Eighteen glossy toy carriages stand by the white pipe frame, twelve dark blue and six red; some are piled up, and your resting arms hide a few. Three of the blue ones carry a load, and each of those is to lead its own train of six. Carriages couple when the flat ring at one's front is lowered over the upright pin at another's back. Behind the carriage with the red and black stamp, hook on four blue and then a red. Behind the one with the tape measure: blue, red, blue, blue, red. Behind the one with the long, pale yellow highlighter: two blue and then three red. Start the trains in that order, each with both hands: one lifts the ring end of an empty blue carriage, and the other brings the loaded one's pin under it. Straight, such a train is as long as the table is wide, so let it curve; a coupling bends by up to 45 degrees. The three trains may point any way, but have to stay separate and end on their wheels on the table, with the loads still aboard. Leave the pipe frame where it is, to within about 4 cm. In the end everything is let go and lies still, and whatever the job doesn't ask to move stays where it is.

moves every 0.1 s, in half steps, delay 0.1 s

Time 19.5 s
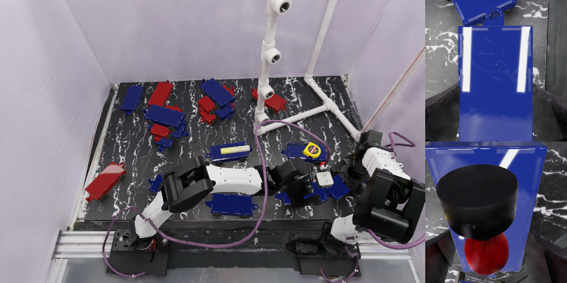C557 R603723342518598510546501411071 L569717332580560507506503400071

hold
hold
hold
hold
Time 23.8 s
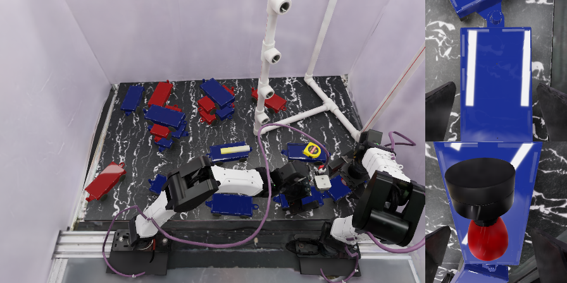C557 R603721343520597513546502411091 L568723332578562505505502400092

R503420507519500493500 L506386502505500482500
R496408509508504498500 L479408503505502492500
R490396512503508502500 L452432505504506500500
R476398523501514506500 L402458508505510510500
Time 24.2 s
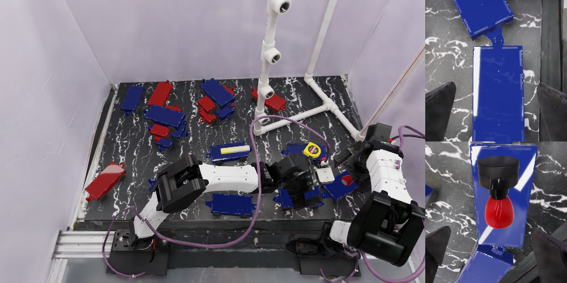C557 R604708346525594523546509412091 L568709333583556506505505400092

R466410528499522509500 L360474510508514517500
R452450541496534514500 L329484511510518521500
R444480554495544518500 L319486512512522522500
R434516577499556521500 L315488507512526522500
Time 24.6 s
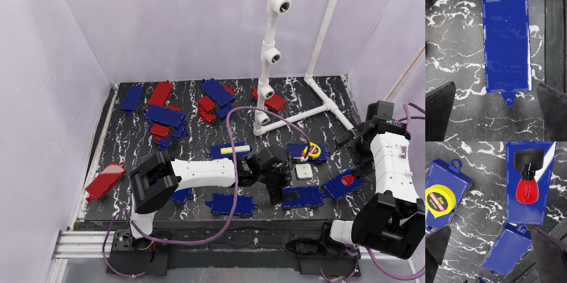C557 R599693354524594524540513409091 L546705336578563505500508400092

R429534595503564521500 L313496506513528525500
R435544601507568519500 L311506502512528526500
R443544604511566516500 L309512498512530529500
R460538591516558512500 L305516496512530529500
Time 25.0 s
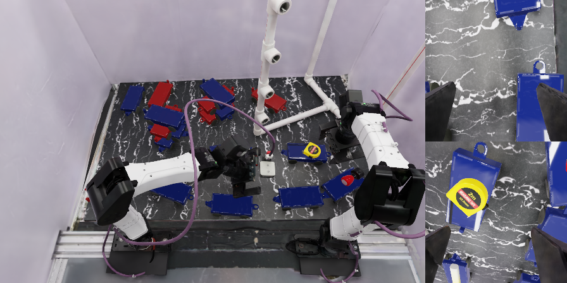C557 R588699367520597515516512402091 L518702340572569504491515402092

R472534580518550509500 L305518493511530531500
R486534555511536505500 L301518491511530531500
R495536537506524502500 L302520487508532531500
R502534523502514501500 L311524483507532530500
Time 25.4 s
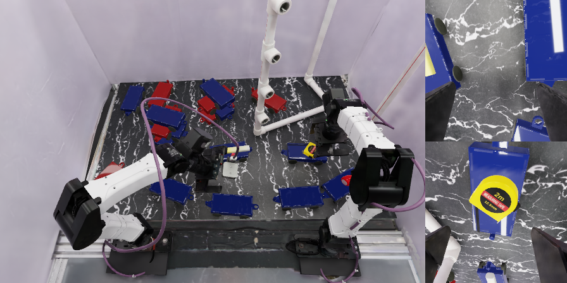C557 R582706376519597514495515401091 L488700344564576508483524404092

R505528515500508500500 L322526478503534528500
R505518508 L350538470500534526500
R505512503 L374546467496532521500
R503508502 L415560462493530515500
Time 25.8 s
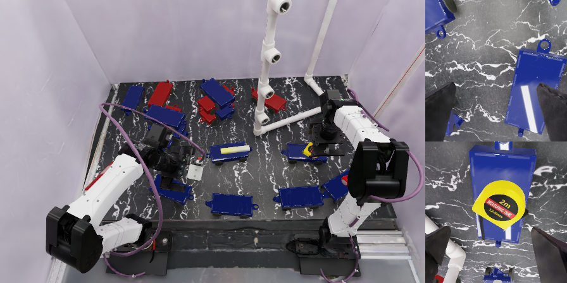C557 R582709378519598512491514401091 L460702348554583511475529408092

R503506502 L442568465494526510500
R504506500 L473566468491522503500
R504506500 L490558475487516501500
R504506500 L501542484487510499500
